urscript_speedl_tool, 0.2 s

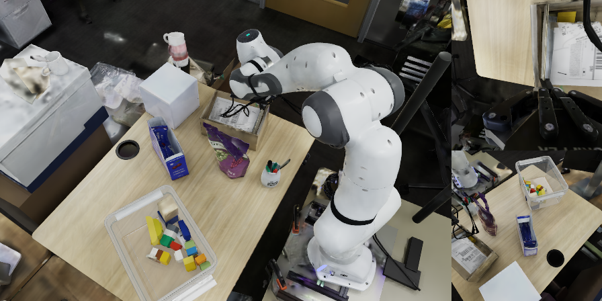R 141 1021 876, 20 98 1, -89 18 42, 4. Camera 1163, 0 83 55, 100 0 0

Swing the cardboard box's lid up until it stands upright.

speedl(in_tool([0.016, 0.001, 0.002, -0.01, 0.01, 0.01]), a=5)
rq_move(201)
